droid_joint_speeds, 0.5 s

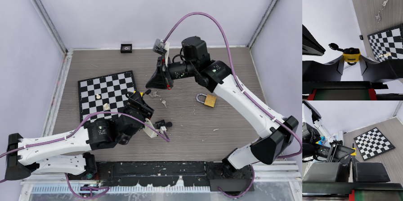R joints 37 85 89 -29 -47 -2, 237 34 356, 4 96 -29, 95 -12 -28, 5. L joints -74 59 50 -23 -45 78, 219 84 280, 85 -36 -38, -26 34 -90, 44. Camera -172 12 953, 49 2 -87, 0 -100 -3

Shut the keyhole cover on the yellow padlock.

[-0.05, -0.17, -0.33, 0.25, -0.05, 0.06, 0.95, 0.00, 0.00, 0.00, 0.00, 0.00, 0.00, 1.00]
